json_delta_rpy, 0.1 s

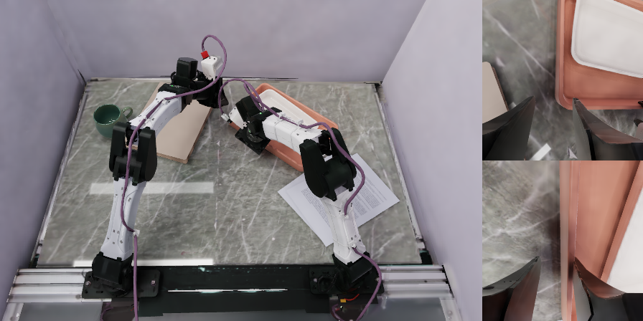R 448 -91 32, 43 5 -90, 73 -60 31, 37. L 589 42 104, 54 -66 -52, -60 -74 31, 44. Camera -190 6 966, 52 -3 -85, -2 -100 2

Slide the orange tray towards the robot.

{"right": {"position": {"x": -0.4, "y": 0.1, "z": -0.1}, "grip": 0.42}, "left": {"grip": 0.50}}
